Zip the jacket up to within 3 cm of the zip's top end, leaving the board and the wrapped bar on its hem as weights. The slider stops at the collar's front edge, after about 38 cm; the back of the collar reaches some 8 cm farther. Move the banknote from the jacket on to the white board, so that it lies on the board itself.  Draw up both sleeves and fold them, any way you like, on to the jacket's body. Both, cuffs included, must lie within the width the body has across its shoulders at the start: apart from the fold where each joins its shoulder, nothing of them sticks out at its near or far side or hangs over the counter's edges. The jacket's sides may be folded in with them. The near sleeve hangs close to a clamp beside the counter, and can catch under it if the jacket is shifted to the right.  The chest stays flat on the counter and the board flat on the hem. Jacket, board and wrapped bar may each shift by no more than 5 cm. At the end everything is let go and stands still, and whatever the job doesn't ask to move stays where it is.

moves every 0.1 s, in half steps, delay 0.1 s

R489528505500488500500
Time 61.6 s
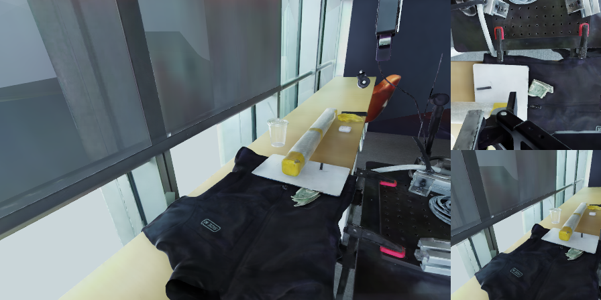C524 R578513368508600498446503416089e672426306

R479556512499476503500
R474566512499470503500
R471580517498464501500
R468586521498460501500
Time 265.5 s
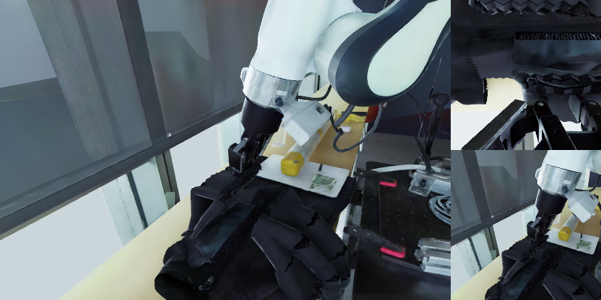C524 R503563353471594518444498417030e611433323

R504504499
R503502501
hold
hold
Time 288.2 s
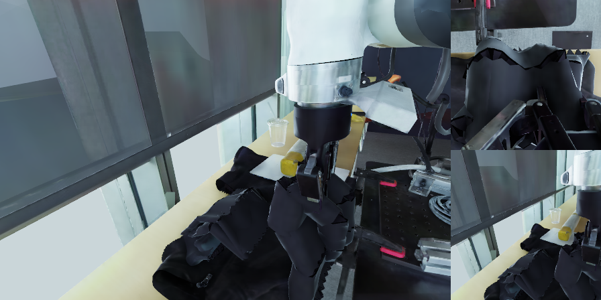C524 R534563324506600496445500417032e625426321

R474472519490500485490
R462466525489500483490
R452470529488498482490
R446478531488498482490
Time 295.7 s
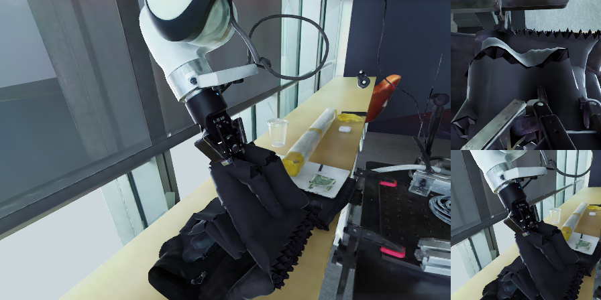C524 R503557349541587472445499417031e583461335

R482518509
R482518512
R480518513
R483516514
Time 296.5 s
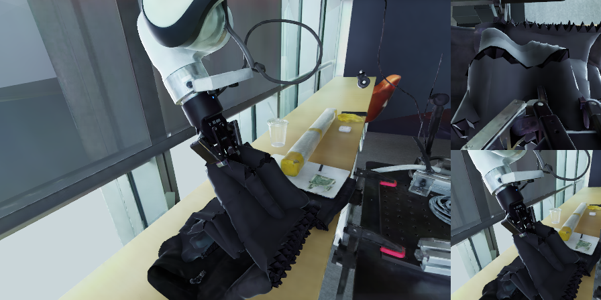C524 R500559351541587472445500417031e582464336

R495508503
R497506502
R499504503
hold
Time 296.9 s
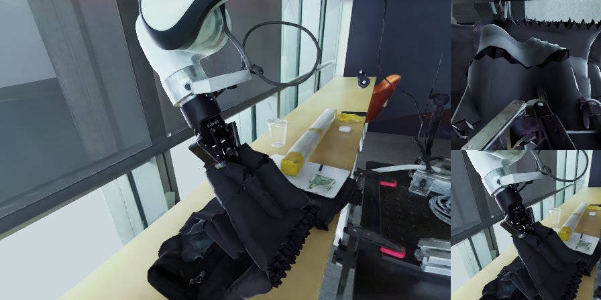C524 R500560351541587473445500417031e581466337

hold
hold
hold
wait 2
R502498499501500502522
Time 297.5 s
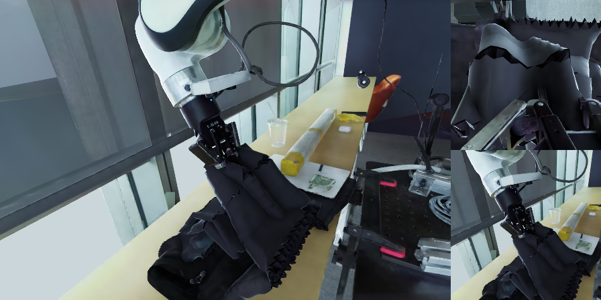C524 R500560351541587473445500416031e581466337

R501498497501500502522
R501498497501500502522
R501498497499498503515
R501498497499498503506
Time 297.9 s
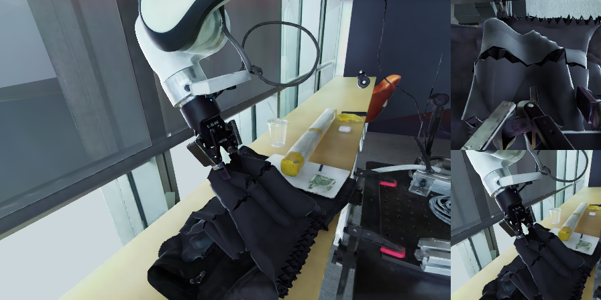C524 R500560351541587473444501417053e581466337

hold
hold
R503502498
R504504499
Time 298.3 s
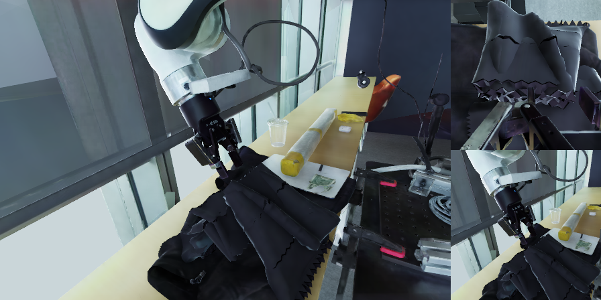C524 R499560351540588473444501417053e581466337

R506504498
R504502499
hold
R496484505501498504500
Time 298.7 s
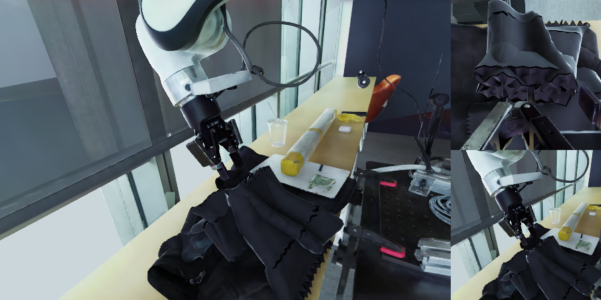C524 R500560351540587473444501417053e581465336

R489468509504498507500
R484454513506498508500
R484446516507498510500
R482444517507500510500
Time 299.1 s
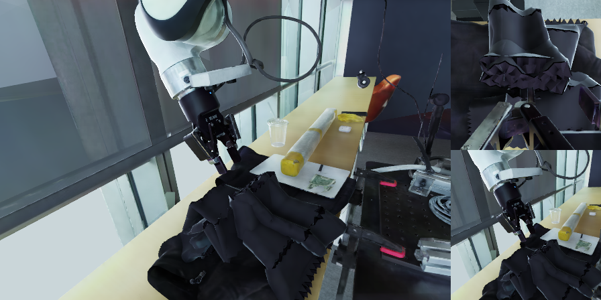C524 R498556352538589475445500417053e582463336

R482446517508500509500
R488464515506500506500
R493482512
R497498509
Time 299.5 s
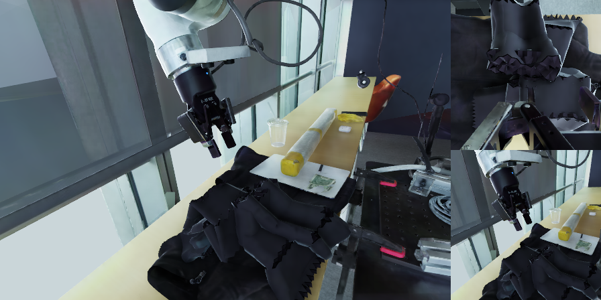C524 R496548353533591477445498416053e584459336

R500506507
R500506507
R498506508
R497504507
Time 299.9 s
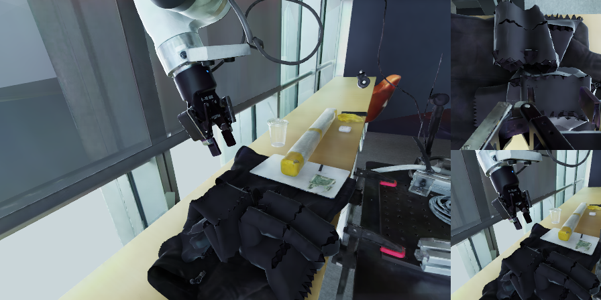C524 R496548354533592477445499416053e585459336

R496504505
R496504501
R496504501
R496504501
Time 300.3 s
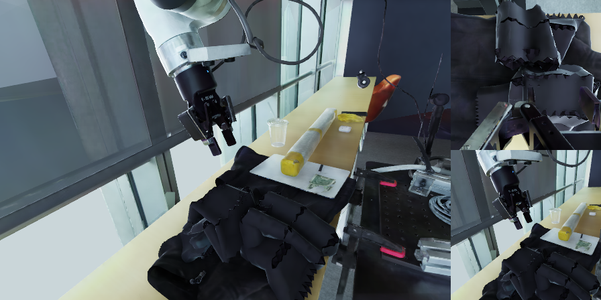C524 R496548354533592478445500416053e585459335

R496502501
R496500501
R496498501
R496498501
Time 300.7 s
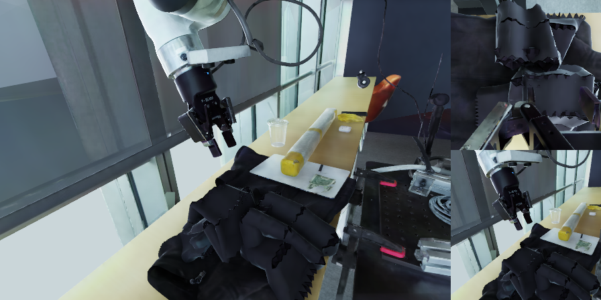C524 R496549354534592478445500416053e584459335

R496498501
hold
hold
hold
hold
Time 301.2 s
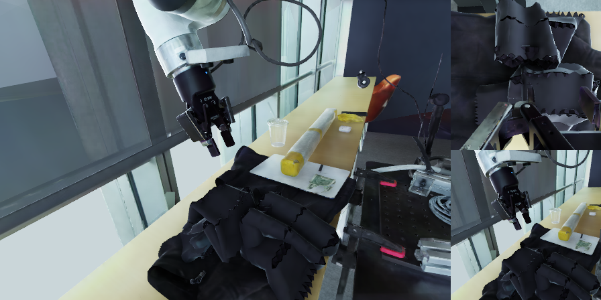C524 R495549354533592478445500416053e584460335

hold
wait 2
R530508495504500507500
R557518488508500512500
R580526483511500517500
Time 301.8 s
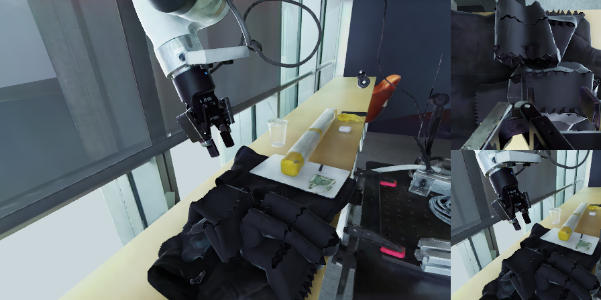C524 R495550354532592479445500417053e585458335

R610524475513498520500
R628518468514498522500
R634516466514498522500
R641516466513498523500
